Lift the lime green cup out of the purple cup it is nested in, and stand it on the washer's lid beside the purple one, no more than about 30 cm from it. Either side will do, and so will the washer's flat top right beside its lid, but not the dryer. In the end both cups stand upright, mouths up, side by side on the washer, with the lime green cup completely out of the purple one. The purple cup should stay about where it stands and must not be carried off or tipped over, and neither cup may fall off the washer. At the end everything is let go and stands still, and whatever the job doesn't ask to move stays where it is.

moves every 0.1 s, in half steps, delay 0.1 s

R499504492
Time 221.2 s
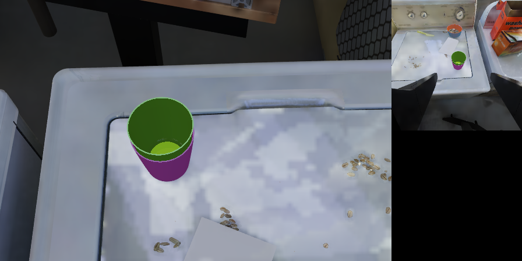C564 R492568350501564423400501500085

R499514471
R499532445
R499552423
R499568411498500500500
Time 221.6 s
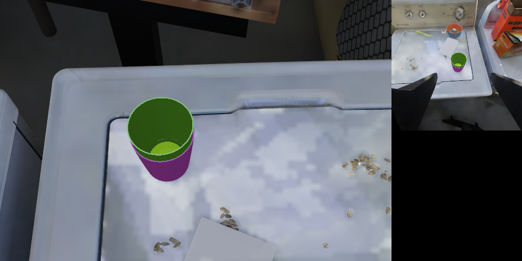C564 R492573343501564423400501500085

R498578406
R497588410496500499500
R500592419
R500590431
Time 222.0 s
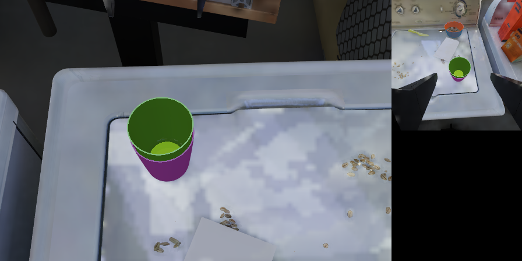C564 R492592323501563422400502500085

R499580447498500500500
R499562461
R498536477
R499514492
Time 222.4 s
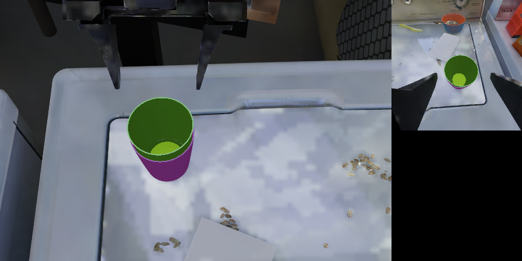C564 R492605316501563422400502500085

hold
hold
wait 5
R500506490
R501516482
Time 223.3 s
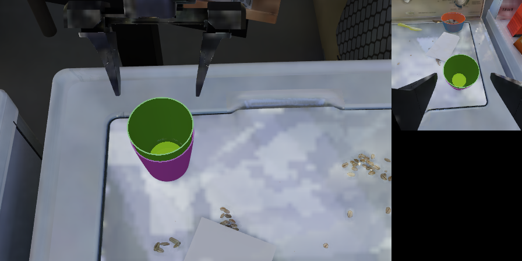C564 R492606315501563422400502500085

R500518476
R500518476
R502518476
R502520476
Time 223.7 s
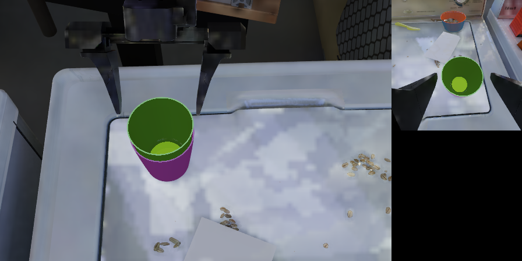C564 R492610311501563422400502500085

R501514482
R502512490
R501504492
R501504494498500500495
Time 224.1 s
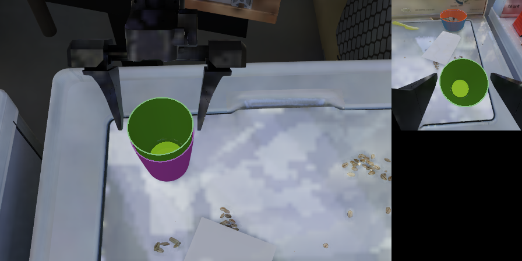C564 R492613308501563422400502500085

R500502498500500500495
R500502500500500500492
R500502500500500500492
R500504500500500500495
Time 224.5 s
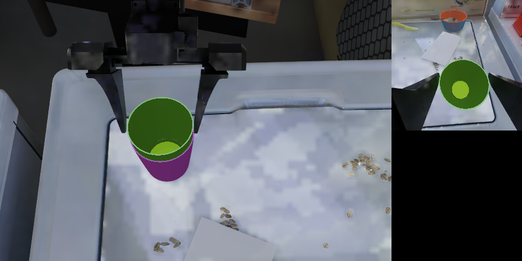C564 R492613307501562422400502500076

R500500500500500500492
R500502502500500500495
R500500500500500500495
R500486500502500500506
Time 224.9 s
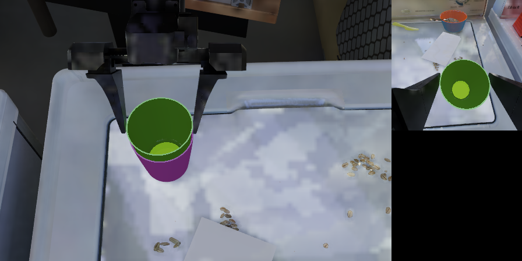C564 R492613307501562422400502500075

R500468500
R500430500
R502404500
R522394500498494500500
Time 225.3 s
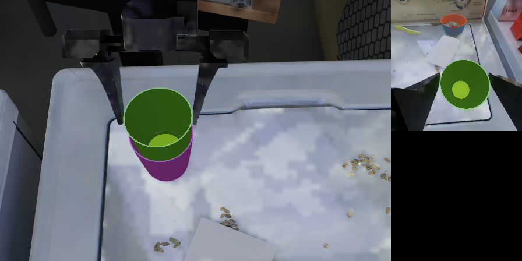C564 R492604307501563422400502500075

R540400501498490500500
R573414499498484500500
R594426498498480500500
R563460499500486500500
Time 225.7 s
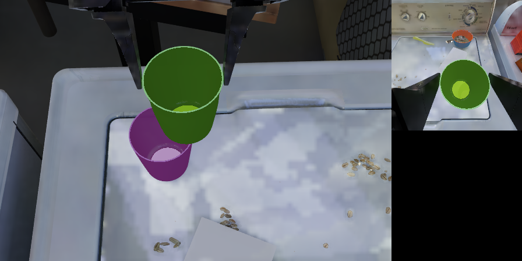C564 R502586306507562422400502492075

R520488500
hold
hold
hold
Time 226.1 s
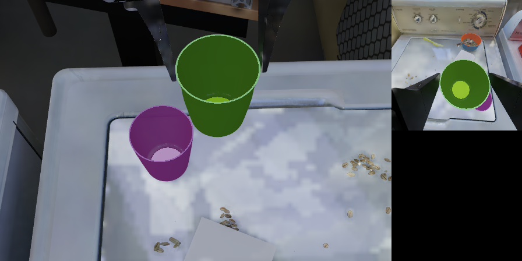C564 R508583306511562423401502488075

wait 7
R507512495
R526552490500496500500
R547598486500490500500
R563630489500486500500
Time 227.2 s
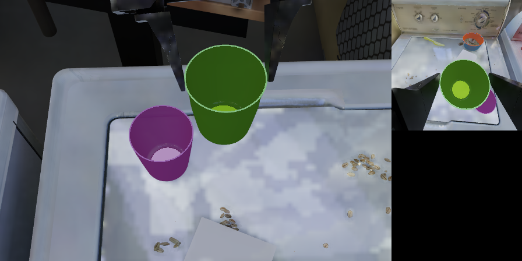C564 R511588305512562422401502486075

R565634501502486500500
R555612512502488500500
R536574512500492500500
R513532506
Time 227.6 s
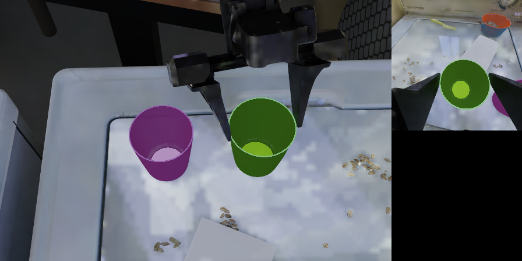C564 R522612307519563424403502477075

R502506500
hold
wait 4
R500508498
R500516500
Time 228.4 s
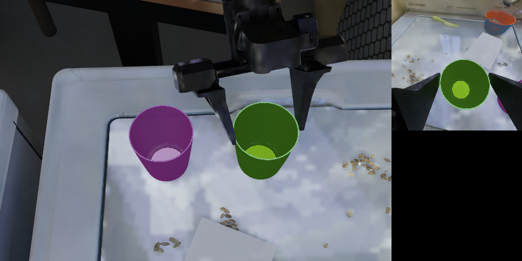C564 R523615307520562424403502477075

R500514502502500500514
R500506502502500500512
R500502500500500500509
hold
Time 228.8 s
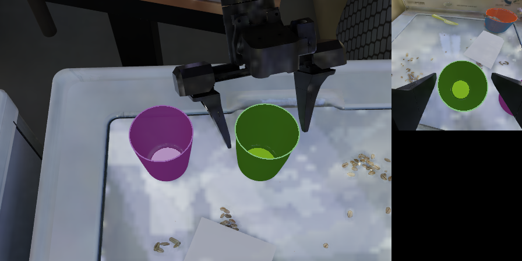C564 R523616307519562424403502477087

hold
hold
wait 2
R496488513
R493474527
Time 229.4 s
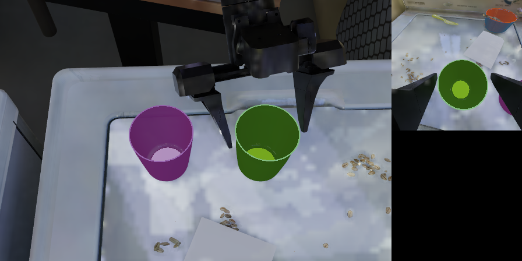C564 R523616308519562424403502477086

R488450547
R488430557
R487418552
R490414545
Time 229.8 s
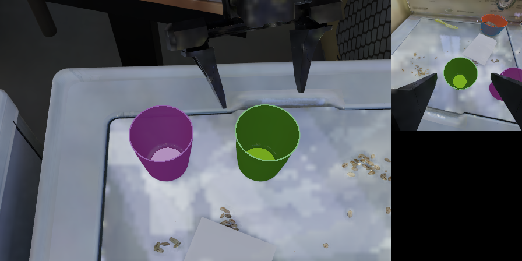C564 R521605316519562424403502477086

R496446526
R499480508
hold
hold
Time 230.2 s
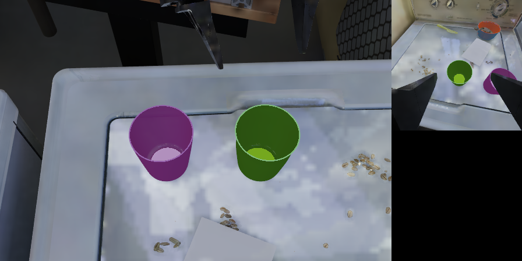C564 R520596321519562424403502477086

hold
hold
hold
hold
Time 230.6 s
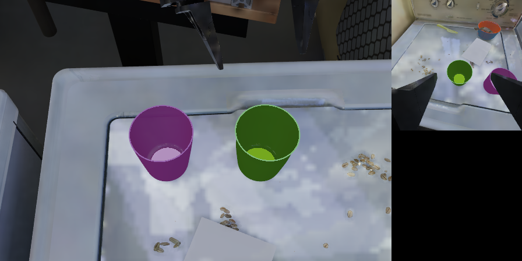C564 R520596321519562424403502477086

hold
hold
hold
hold
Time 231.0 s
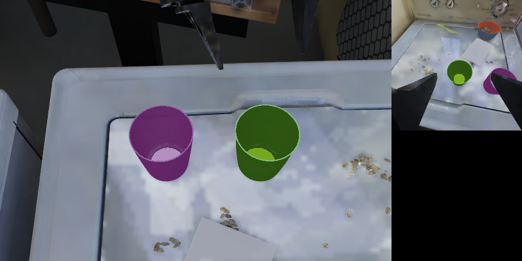C564 R520596321519562424403502477086

hold
hold
hold
hold
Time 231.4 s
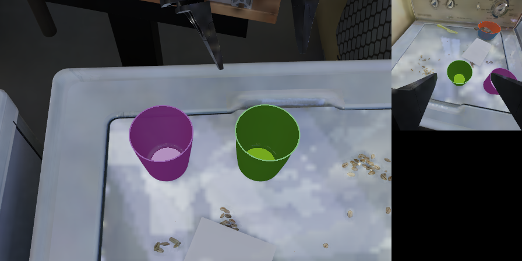C564 R520596320519562424403502477086

done
